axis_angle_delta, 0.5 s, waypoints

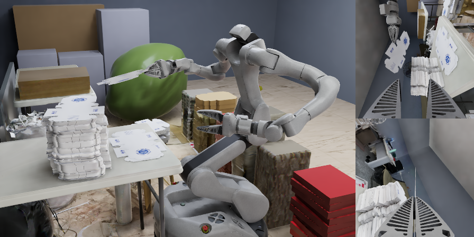R 482 -114 392, 81 58 6, 17 -33 93, 1. L 339 263 240, 72 -70 -1, 0 1 -100, 69. Camera 965 1687 814, -32 -88 -34, -94 34 0

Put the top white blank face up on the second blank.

right position: -6.8 -3.3 -1.2; rotation: 0.79 0.62 0.03 42.5; gripper: 0.0
left position: 0.0 0.0 0.0; rotation: -0.56 0.28 0.78 0.5; gripper: 7.0
